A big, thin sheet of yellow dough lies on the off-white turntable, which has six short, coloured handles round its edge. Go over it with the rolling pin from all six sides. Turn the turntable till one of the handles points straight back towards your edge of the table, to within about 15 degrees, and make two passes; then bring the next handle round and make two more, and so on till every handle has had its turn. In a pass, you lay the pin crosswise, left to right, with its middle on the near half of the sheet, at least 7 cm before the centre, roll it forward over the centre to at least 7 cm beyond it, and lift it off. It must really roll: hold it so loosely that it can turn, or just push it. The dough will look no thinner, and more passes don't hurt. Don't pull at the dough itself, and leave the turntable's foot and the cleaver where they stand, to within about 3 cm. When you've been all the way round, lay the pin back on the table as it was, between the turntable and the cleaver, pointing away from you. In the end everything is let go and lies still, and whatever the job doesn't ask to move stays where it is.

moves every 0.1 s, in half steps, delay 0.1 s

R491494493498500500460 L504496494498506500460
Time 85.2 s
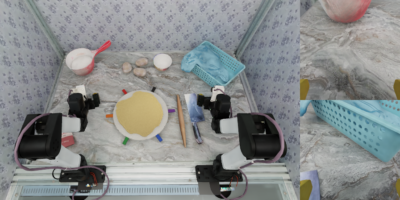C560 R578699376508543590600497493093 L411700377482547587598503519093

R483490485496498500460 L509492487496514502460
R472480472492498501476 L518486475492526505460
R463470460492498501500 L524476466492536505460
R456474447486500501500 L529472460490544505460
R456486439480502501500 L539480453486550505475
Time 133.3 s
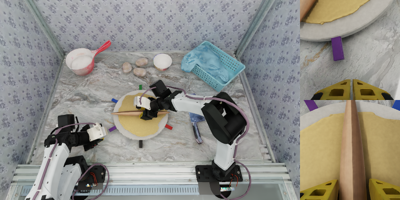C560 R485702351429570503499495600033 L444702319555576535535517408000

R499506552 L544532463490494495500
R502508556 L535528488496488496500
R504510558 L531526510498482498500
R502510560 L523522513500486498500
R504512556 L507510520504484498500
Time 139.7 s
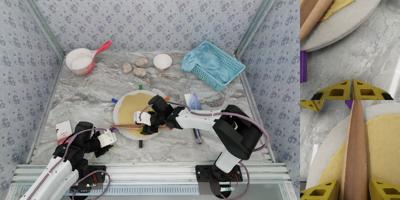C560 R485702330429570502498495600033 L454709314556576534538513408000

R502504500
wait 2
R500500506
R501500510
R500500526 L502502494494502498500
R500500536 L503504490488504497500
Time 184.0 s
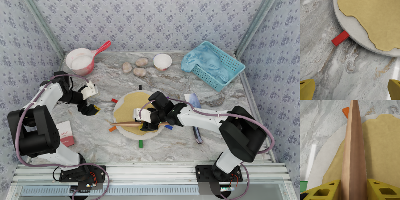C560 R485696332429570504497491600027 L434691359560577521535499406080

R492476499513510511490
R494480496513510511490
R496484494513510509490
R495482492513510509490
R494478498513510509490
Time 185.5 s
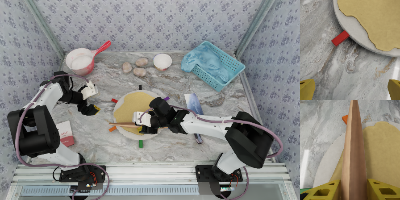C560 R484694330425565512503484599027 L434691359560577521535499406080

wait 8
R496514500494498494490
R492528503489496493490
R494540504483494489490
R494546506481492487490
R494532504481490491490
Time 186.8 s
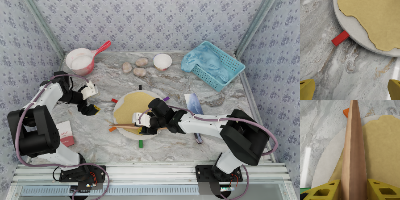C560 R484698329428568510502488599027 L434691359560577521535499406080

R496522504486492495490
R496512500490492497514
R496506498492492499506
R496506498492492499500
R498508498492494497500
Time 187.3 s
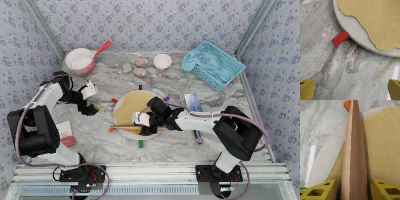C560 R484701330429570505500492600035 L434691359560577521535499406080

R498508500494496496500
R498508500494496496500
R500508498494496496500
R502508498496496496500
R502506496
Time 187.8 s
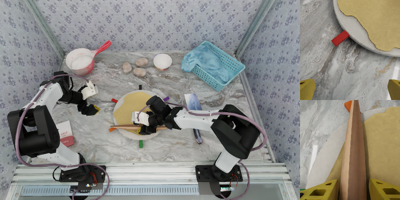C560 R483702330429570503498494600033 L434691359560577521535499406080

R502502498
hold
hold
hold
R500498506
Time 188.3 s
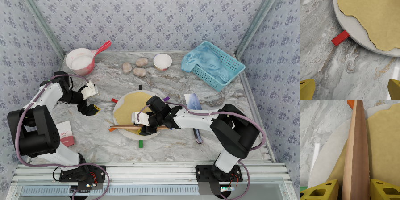C560 R484702330430571501497496600033 L434691359560577521535499406080

R505498512
R512500525
R518502537
R516504555
R509506568
R501506574
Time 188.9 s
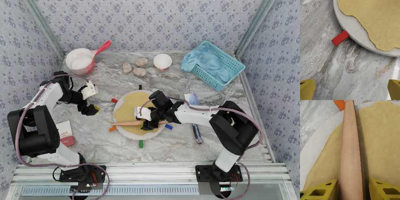C560 R486702338429571502499495600033 L434691359560577521535499406080

R501508576
R504508554
R504508554
R502510556496496498500
R499510548
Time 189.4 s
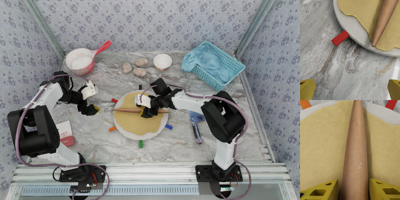C560 R485702354429570503499494600033 L434691359560577521535499406080

R504510554
R504510556496498496500
R500510556496496496500
R503510552496496496500
R506514532494496496500
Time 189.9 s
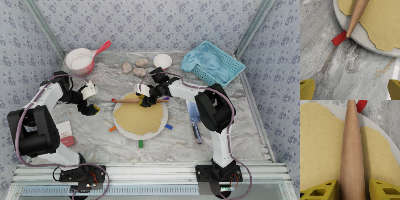C560 R484701369428570504499493600033 L434691359560577521535499406080

R505516516494498496500
R504516502492498497485
R504514496494498496485
R504500496494498498491
R502488496496498498491
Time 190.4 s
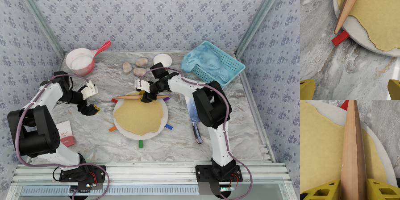C560 R484701374429570503498494600027 L434691359560577521535499406080

R501460482496500498491
R500434468500500500490
R499428454
R499418448506502504490
R497434454504502504490
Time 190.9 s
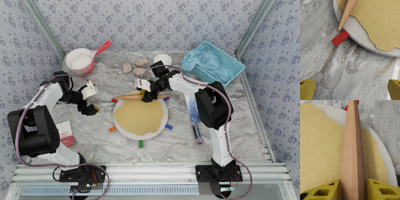C560 R485697372430571501498495600027 L434691359560577521535499406080

R500464466
R501486482
R505494486
R505494486
R505494486
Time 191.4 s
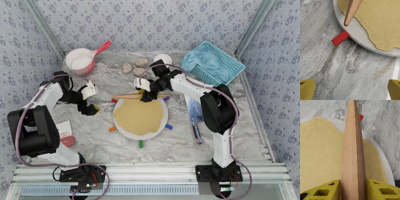C560 R484691368428570502497494600027 L434691359560577521535499406080

R503492488
R500486494
R498486498
R498492500
hold
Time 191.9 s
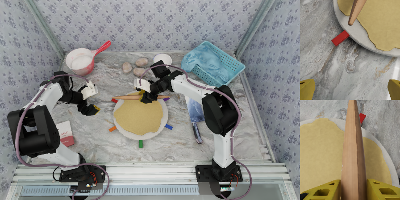C560 R485690366429570503499495600027 L434691359560577521535499406080

R500504502
hold
hold
R510502497500506500490
R518500495500514500490
R534494492500526502490
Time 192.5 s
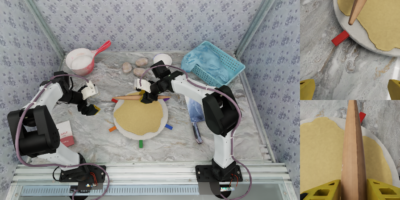C560 R486691365430571503500496600027 L434691359560577521535499406080

R538480499504536506490
R544472505509546507490
R549470511509552507490
R551474515509556507490
R553476516509558507490
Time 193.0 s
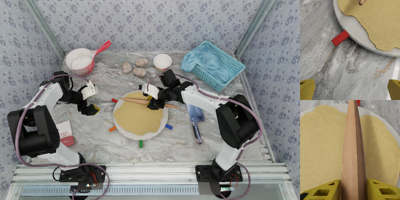C560 R496691359433572517522498598027 L434691359560577521535499406080

R555478518508560505490
R557478518506560506490
R557478516508560505490
R557480514508560505490
R559482510508562505490
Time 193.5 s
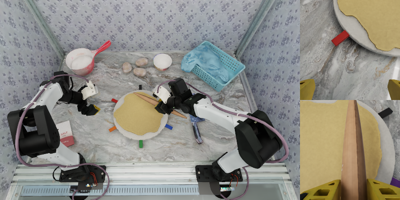C560 R508689355443573538553498584027 L434691359560577521535499406080

R559484512506562506490
R563486512508562505490
R565488512508562505490
R567490508508562503490
R567492508506564504490
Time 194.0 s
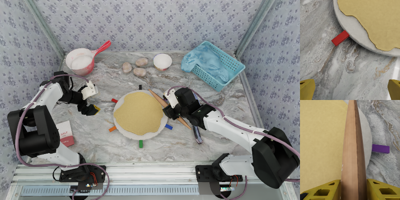C560 R520689352458572555578499562027 L434691359560577521535499406080

R569498505506564502490
R574508501502564500490
R576522497502564498490
R576528497502566498490
R564536500502562498490
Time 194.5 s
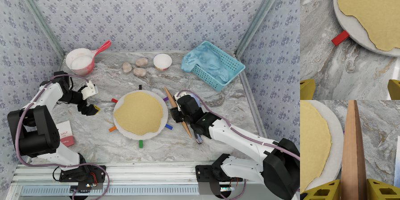C560 R530690349477571566595500532027 L434691359560577521535499406080

R552540505502560498490
R537544510504544498490
R527556512504530496490
R519542515506520496490
R509530519510514497490
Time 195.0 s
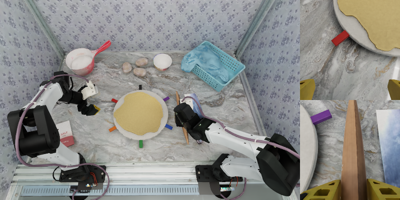C560 R537700347494574567600500509027 L434691359560577521535499406080

R502520524512510499490
R501520522512508499490
R503522520510508497490
R503518520510506497490
R503516520510506497490
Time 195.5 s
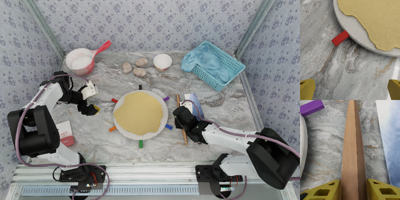C560 R538705347495573568600500506027 L434691359560577521535499406080

R503512518508506497490
R503512518508506497490
R505514518508506495490
R507516516508506495490
R507516514508506495490
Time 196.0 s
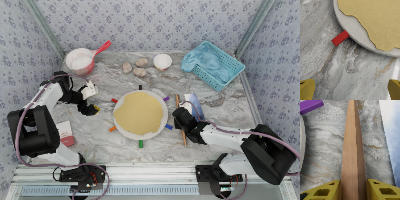C560 R537708347495573568600501506027 L434691359560577521535499406080

R507508516508506495490
R507504516508506495490
R507502516508506495490
R507502514506506496490
R509504513506506494490
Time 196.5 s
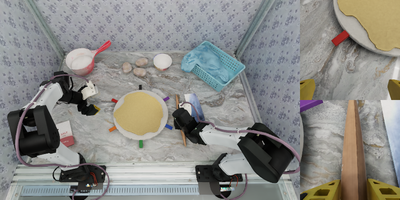C560 R537709348494572569600502506027 L434691359560577521535499406080

R509504513506506494490
R507502512506506496490
R505498508504504498490
R504498506
hold
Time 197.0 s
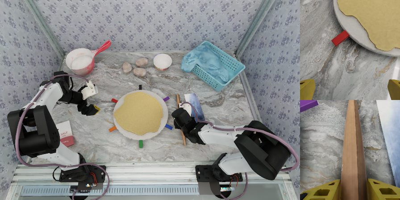C560 R538710349498571570600499504027 L434691359560577521535499406080

hold
hold
hold
R498500500500500500517
R498500500500500500517
R498500500500500500513
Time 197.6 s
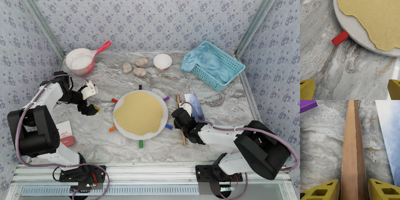C560 R538710349498570571600499504036 L434691359560577521535499406080

hold
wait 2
R500492498 L496492498
R500484500 L492484495
R500466500 L487472491
R500448500 L483458485
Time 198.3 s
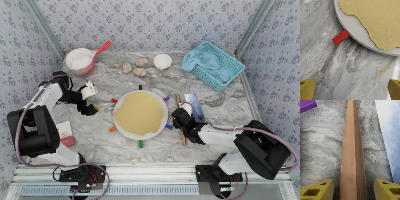C560 R538710349498571571600499504043 L433691358560577522535499407080

R498424500 L481446483
R500416498 L481440481
R505422492 L482442477
R509432487494500494500 L486448473496504498500
R513448485491500493536 L490456475496504496500
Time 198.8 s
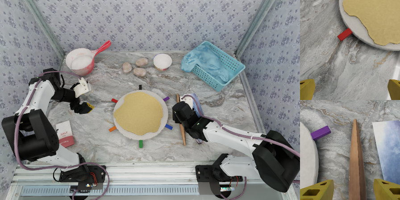C560 R536695351496568573600502504043 L428682357558578524537501407080

R513458485492500495536 L494462476496504496500
R513468487494500494518 L499468480496504496500
R509472487 L501472484496504496500
R507478489 L503478488
R505480492 L505482492
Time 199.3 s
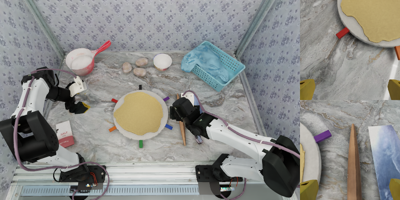C560 R537690350498571571600499504079 L426678355559578522536499407080

R506482494 L506486494
R502480496 L504486494
R502480498 L504486496
R502478498 L504486496
R502482498 L504490498
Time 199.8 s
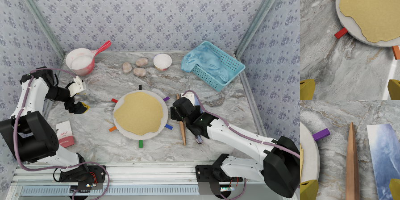C560 R538689350499571570600498503079 L426677354559578521535499406080

R500492498 L504494498
L504498498
hold
hold
hold
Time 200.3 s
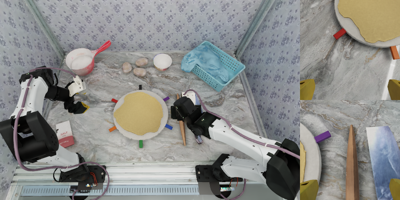C560 R538687349498571571600499503079 L426676354560578520535498406080

hold
hold
hold
hold
hold
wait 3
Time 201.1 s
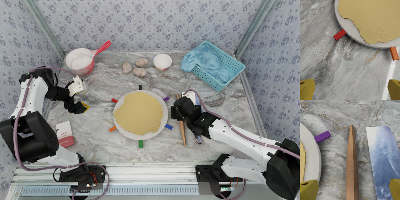C560 R538687349498571571600499503079 L426676354560577521535498406080

hold
hold
hold
hold
hold
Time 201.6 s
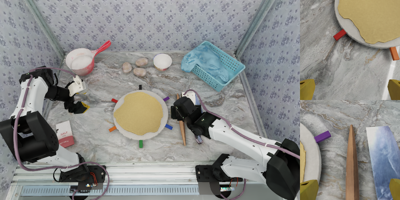C560 R538687349498571571600499503079 L426676354560577521535498406080

done
